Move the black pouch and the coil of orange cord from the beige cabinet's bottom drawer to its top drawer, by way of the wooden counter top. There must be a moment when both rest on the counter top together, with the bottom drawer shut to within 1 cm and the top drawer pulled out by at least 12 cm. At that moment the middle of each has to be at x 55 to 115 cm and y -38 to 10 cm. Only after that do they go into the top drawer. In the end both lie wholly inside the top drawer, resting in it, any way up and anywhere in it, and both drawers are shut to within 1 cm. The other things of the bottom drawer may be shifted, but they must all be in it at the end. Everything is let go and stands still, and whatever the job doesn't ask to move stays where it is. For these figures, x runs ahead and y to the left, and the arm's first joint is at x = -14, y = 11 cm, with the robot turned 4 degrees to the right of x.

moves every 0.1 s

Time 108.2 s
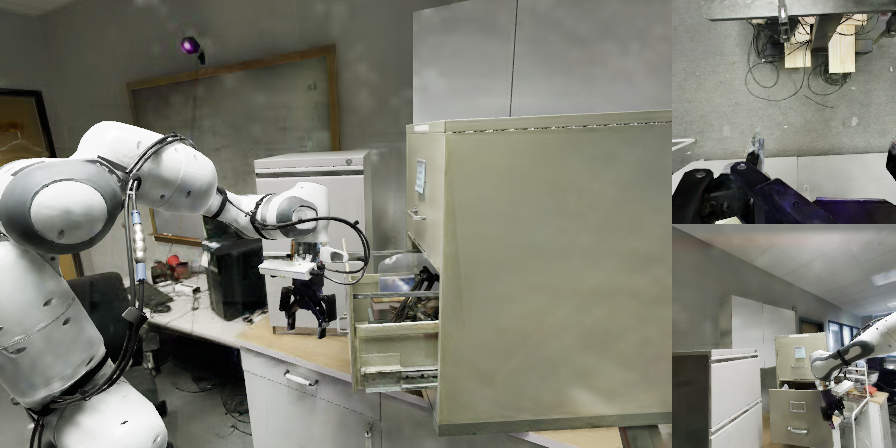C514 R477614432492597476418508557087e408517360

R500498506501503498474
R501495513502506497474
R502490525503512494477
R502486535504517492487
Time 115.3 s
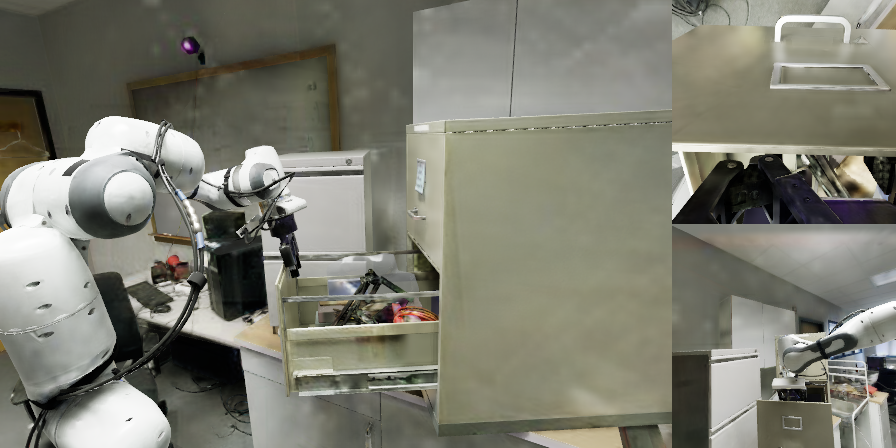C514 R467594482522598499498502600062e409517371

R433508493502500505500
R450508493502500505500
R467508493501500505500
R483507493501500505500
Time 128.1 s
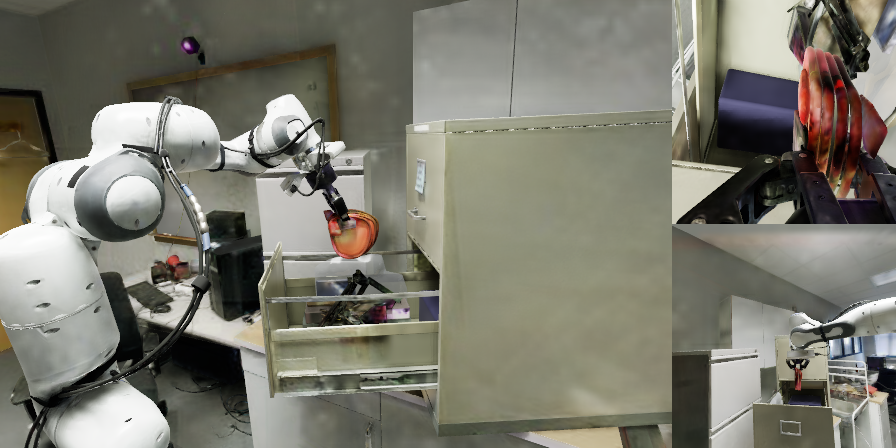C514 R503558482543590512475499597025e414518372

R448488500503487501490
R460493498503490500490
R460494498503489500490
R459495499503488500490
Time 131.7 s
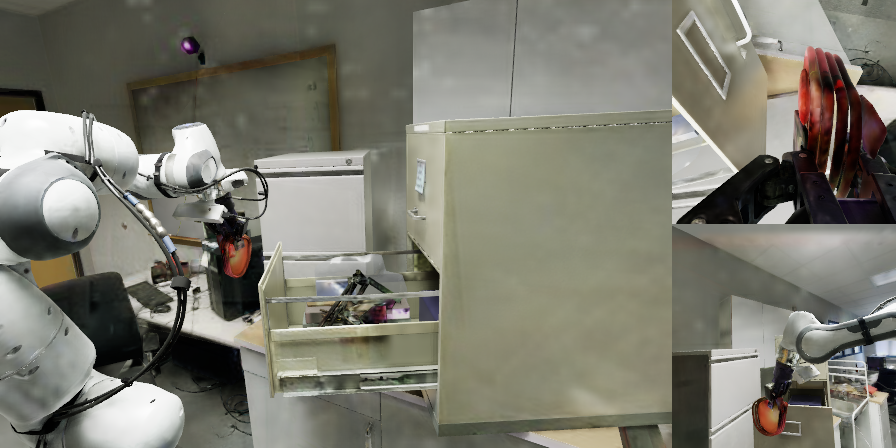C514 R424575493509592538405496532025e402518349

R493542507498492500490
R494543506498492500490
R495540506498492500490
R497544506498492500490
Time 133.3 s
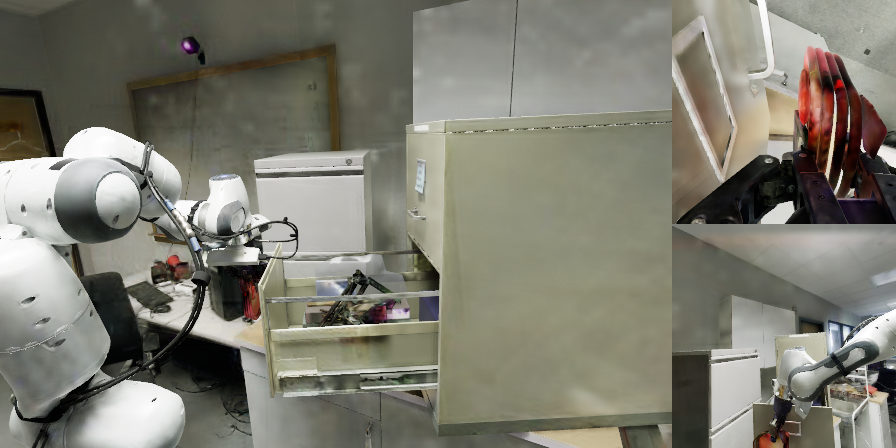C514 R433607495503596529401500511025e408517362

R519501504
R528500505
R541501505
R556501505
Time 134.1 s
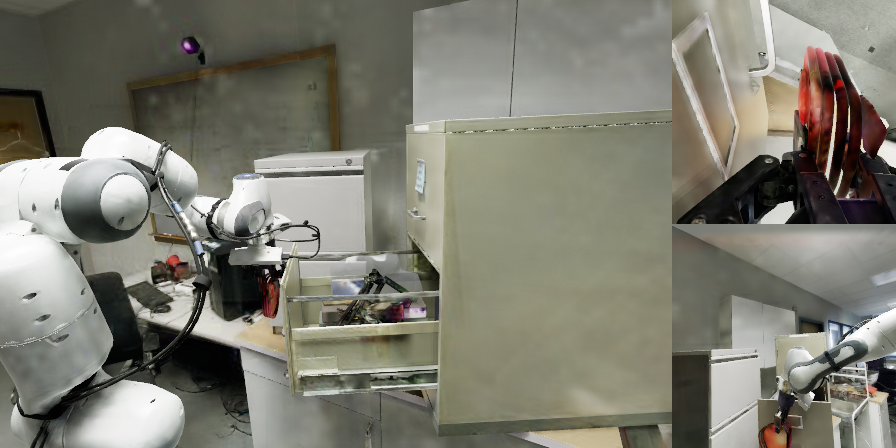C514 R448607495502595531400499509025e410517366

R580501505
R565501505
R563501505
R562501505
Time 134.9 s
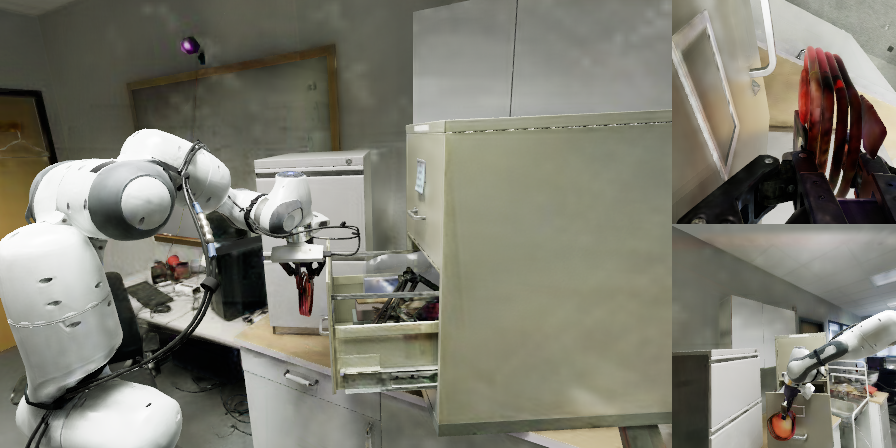C514 R474607496502595530400499510025e416518375

R569501505
R561501504
R564501504
R562501504
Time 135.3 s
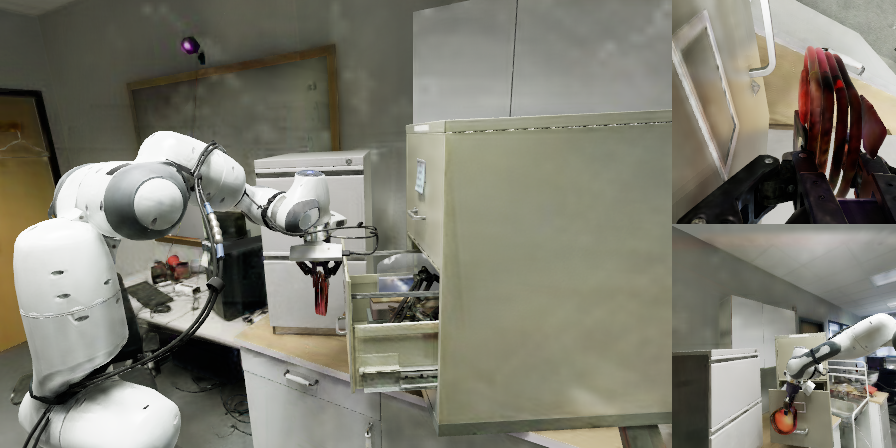C514 R485607496502595530400499510025e419520380

R560501504
R556501504
R549501504
R544501504
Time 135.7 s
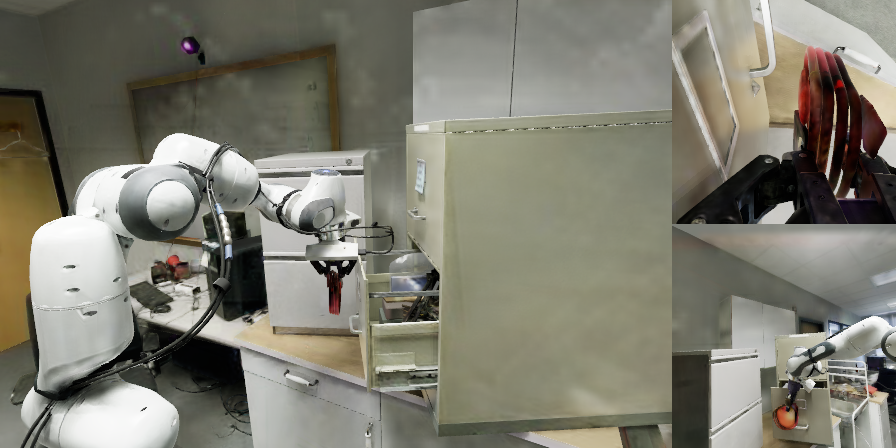C514 R495607497502596529400499510025e422521384

R539501504
R535501504
R533501503
R532501502
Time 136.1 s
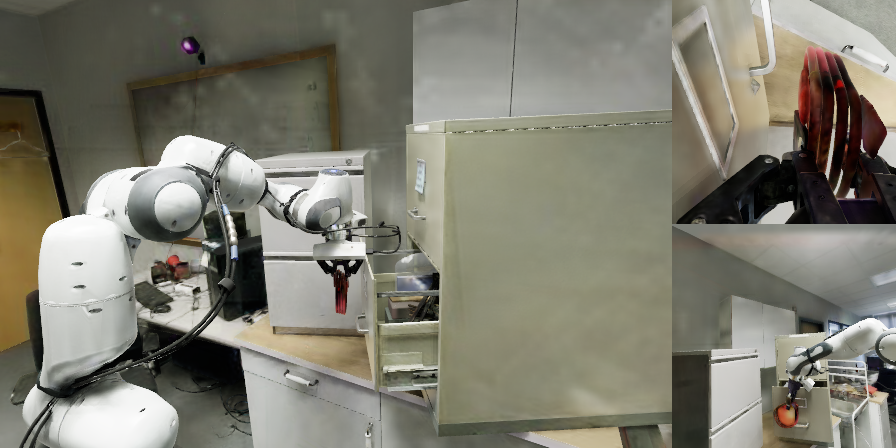C514 R499607497502596529400499510025e424522386

R533501502
R533501501
R532501501
R529501501502502499490
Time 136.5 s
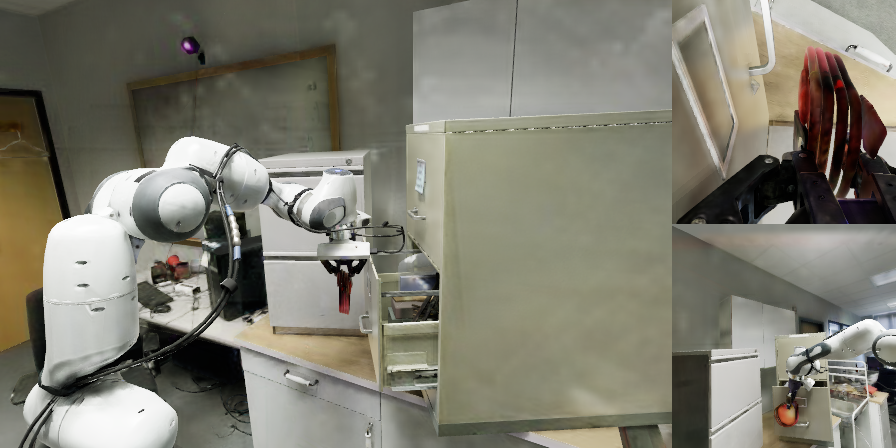C514 R502607498502596529400499509025e425523387

R526501501502502499490
R524501501
R523501501
R522501500
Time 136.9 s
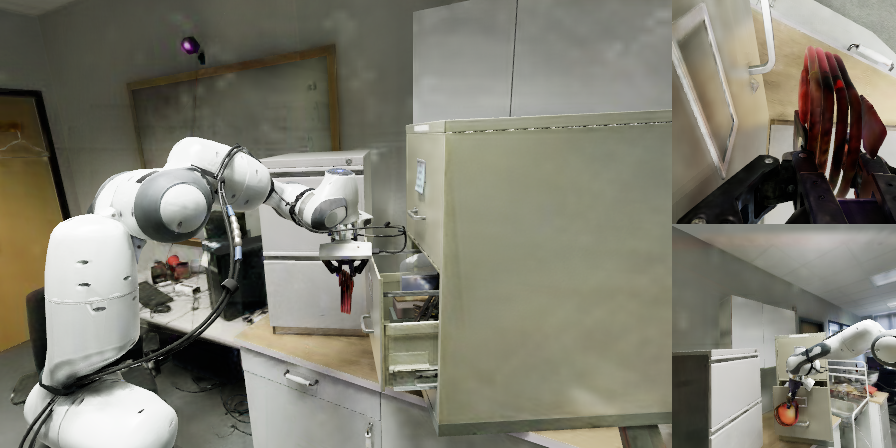C514 R502607498502596530400499509025e426523388

R522501500502502499490
R522501500502502499490
R522501500501503499490
R522501500501503499490
R522501500501503499490
R522501500501503499490
R522501500501503499490
R522501500501503499490
R500500500500500500490
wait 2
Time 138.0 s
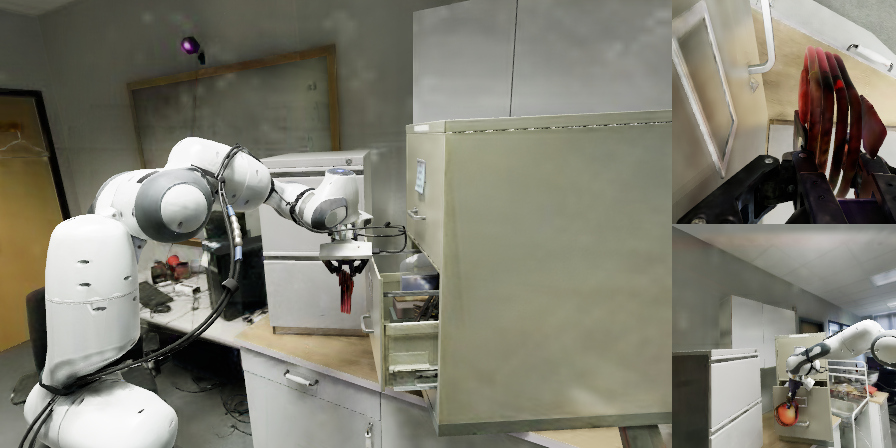C514 R502607498502596530400499508025e426523388

hold
R505500500
R509501499501502500490
R509501499
R512502499
R515502499501503499490
R518502499501503499490
R521502498501504499490
R523502498502504499490
R523502498502504499490
R523502498502504499490
R523502498501504499490
R523502498501504499490
R523502498501504499490
R523502498501504499490
R523502498501504499490
R523502498501504499490
R523502498501504499490
R523502498501504499490
R522502498501504499490
R522502498501504499490
R522502498501504499490
R500500500500500500490
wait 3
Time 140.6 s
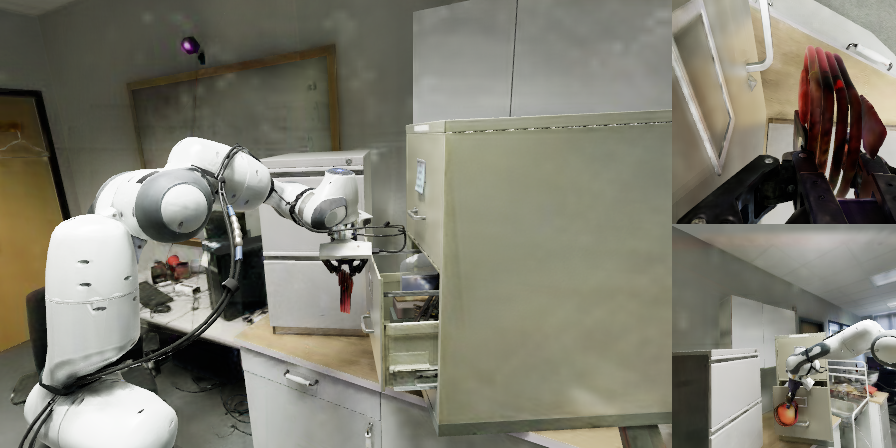C514 R502607498501595530400499508025e426523388

R502500499
R502500498
R502500499
hold
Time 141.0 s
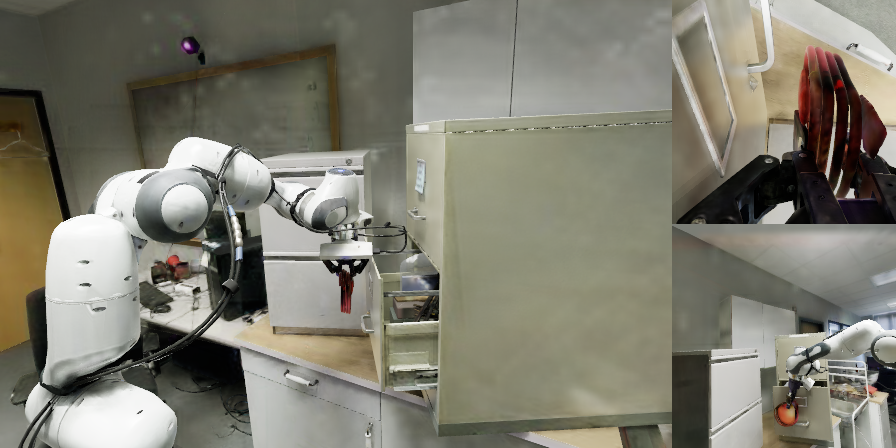C514 R502607498501595530400499508025e426523388

hold
hold
R487499499500501499490
R474499498500503499490
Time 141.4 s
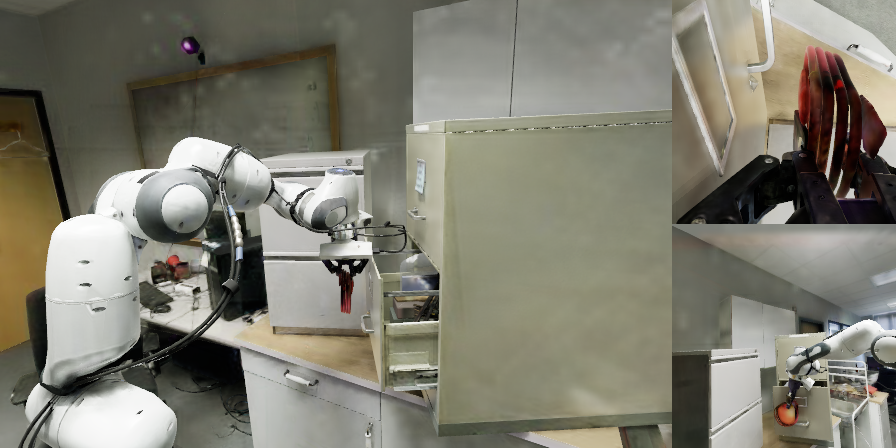C514 R502607498502596529400499508025e425523388

R462498497500510498490
R453497494500518497490
R452499494501523497490
R454502494501526497490
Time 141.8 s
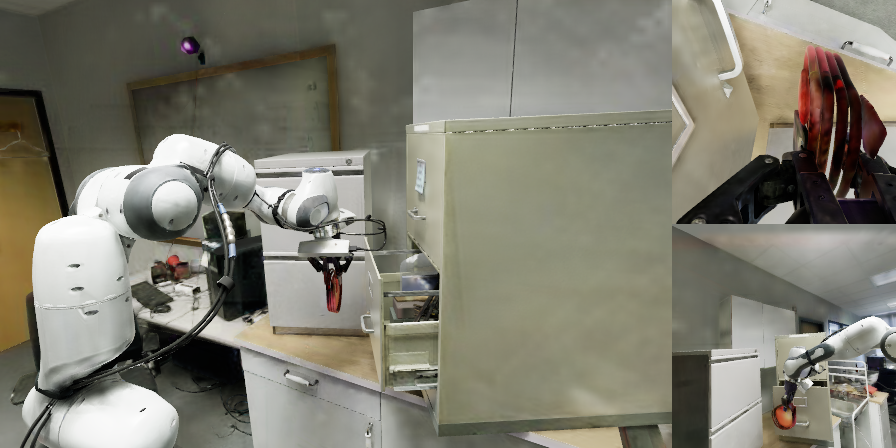C514 R492607499509596526403503523025e422521384

R461507496502528497490
R468512499502529497490
R474517503503529497490
R478520507503529498490
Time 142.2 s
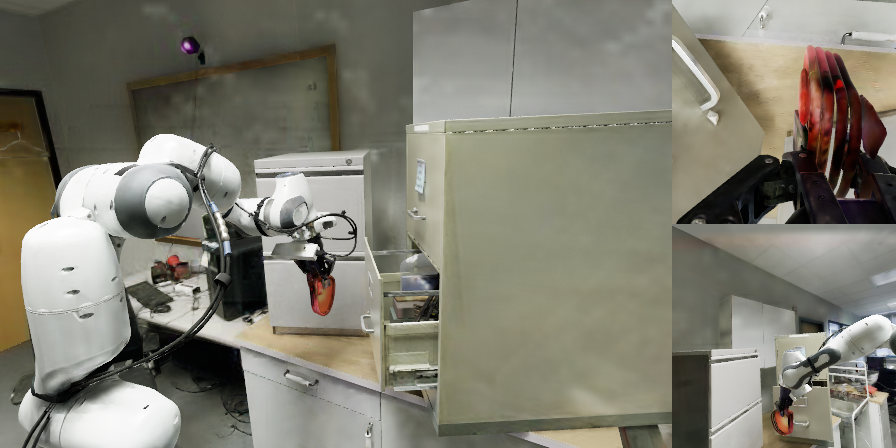C514 R483609501520596522413507549025e418520383

R482525512503529498490
R486529518503528499490
R490535524504528499490
R494538529504528499490
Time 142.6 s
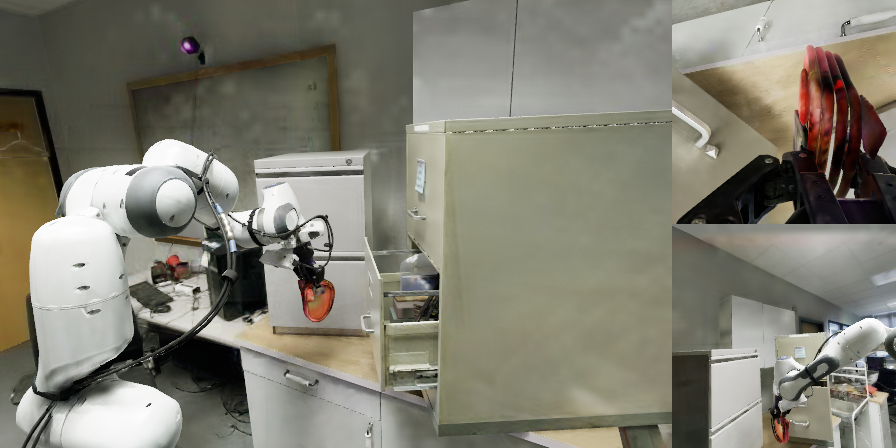C514 R479617504527595517431507572025e418522387

R500540534504528499490
R503541537503527500490
R504532532503520500490
R508532532503519500490
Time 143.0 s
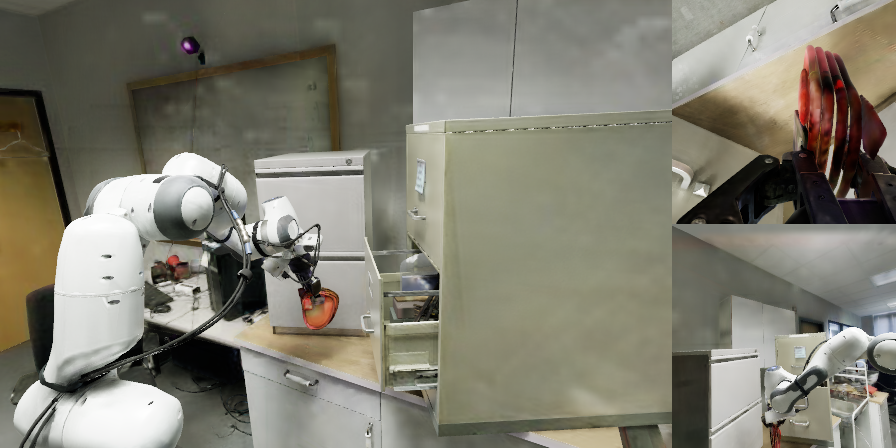C514 R478628512529595512450504587025e421527398

R511533531503520500490
R511530529502519499490
R513534529502518499490
R515536530502518500490
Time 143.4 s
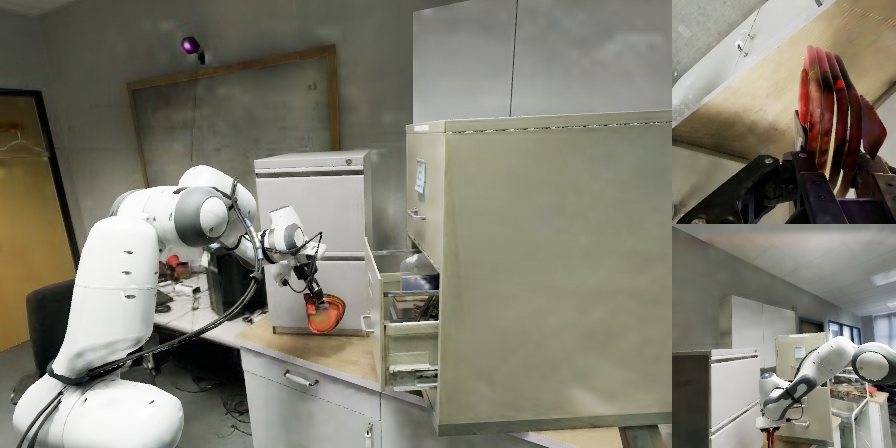C514 R482637519530595510466501594025e423534408

R517538530502519500490
R521538529502518501490
R523538528502518501490
R523535526502516501490
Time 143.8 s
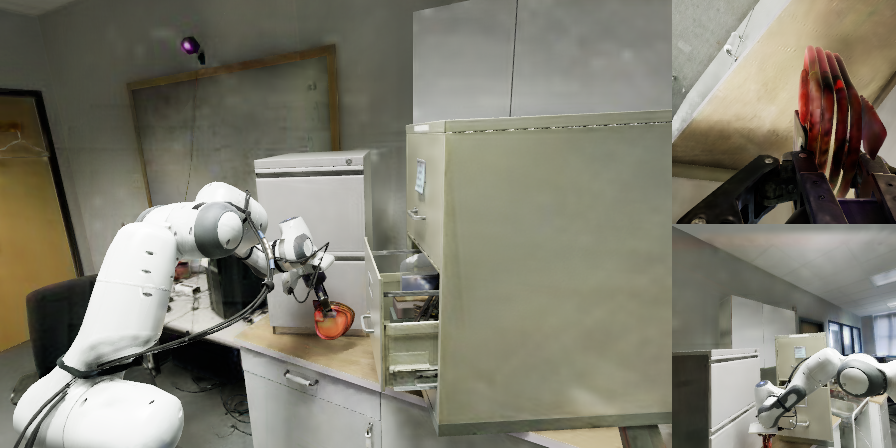C514 R488648526531595507482498598025e426543418

R527531522501514501490
R529527519501511501490
R528523515501509501490
R521516512501507501490
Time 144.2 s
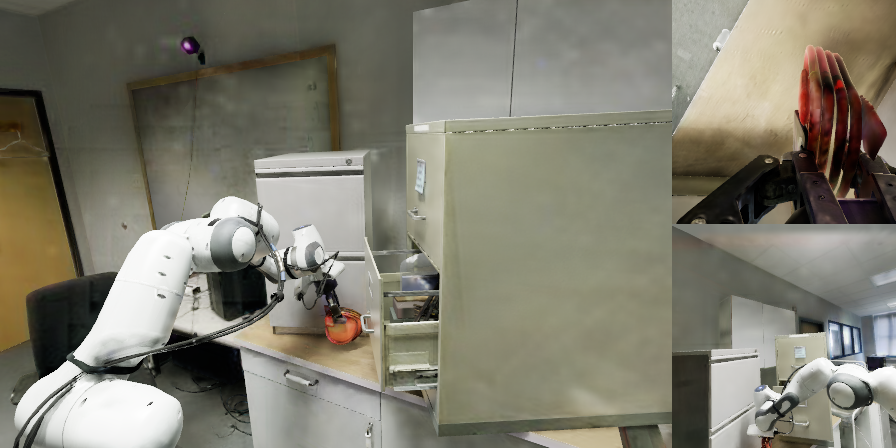C514 R497655530531595506492497600025e430552424

R516514510500505501490
R511512509500504501490
R509511508
R507511507
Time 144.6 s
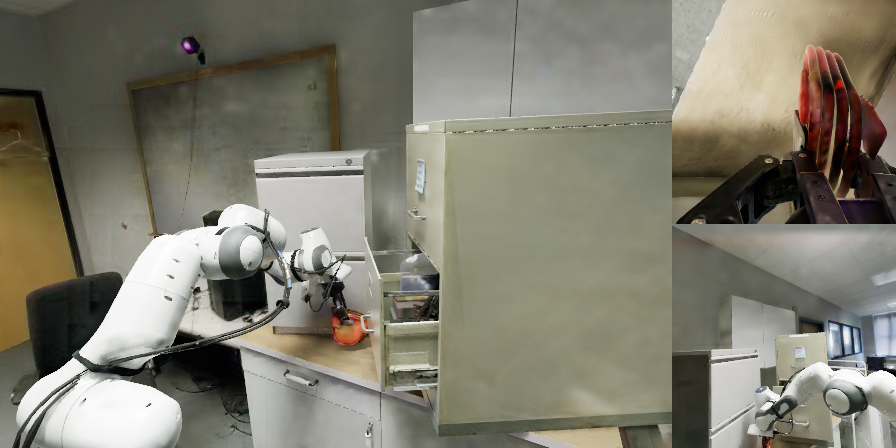C514 R502658532531595505495496600025e433557427

R505509505
R502510504
R500511503
R498512503
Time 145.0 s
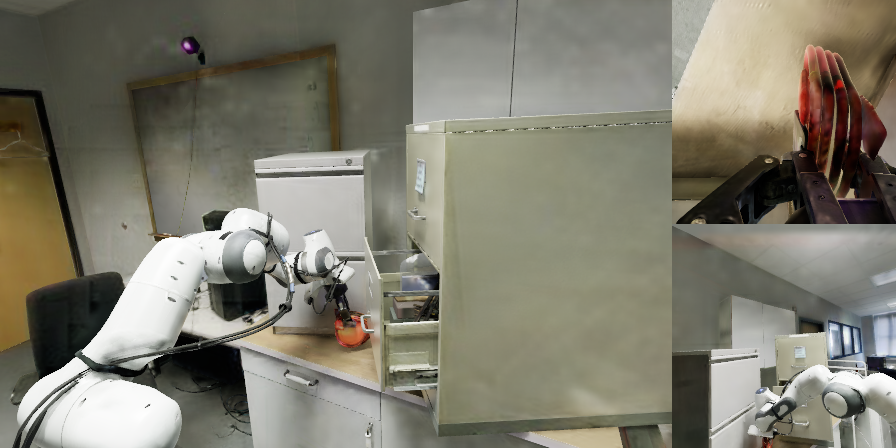C514 R505660533532595505496496600025e434560428

R498513503
R497510503499500501519
R497507503499500501519
R496505502499500501519
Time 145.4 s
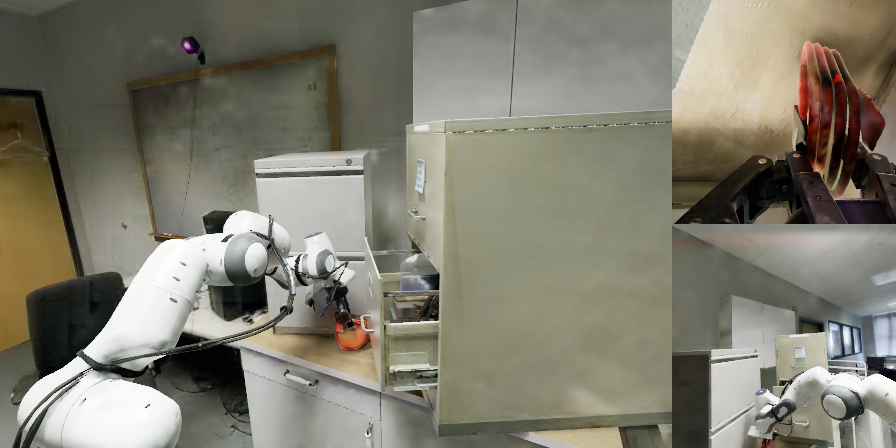C514 R505662533532595505496496600037e435561429

R496504502499500501512
R495507499
R494509497
R495509498
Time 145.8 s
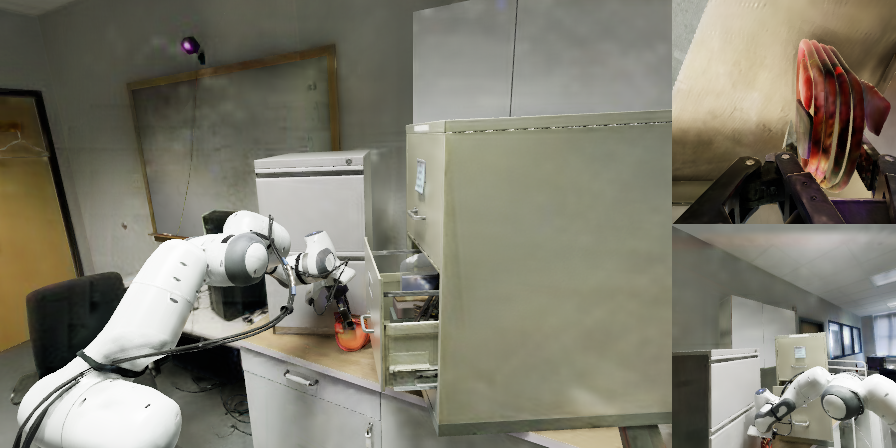C514 R505662533531595505497496600044e435561429

R496507499
R497504500
hold
hold
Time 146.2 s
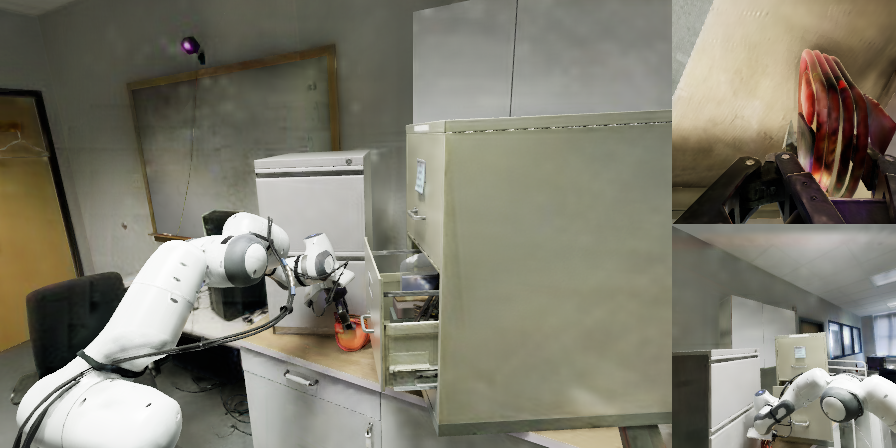C514 R504664533531595504496497600044e434562429

R501498500
R501498499
hold
hold
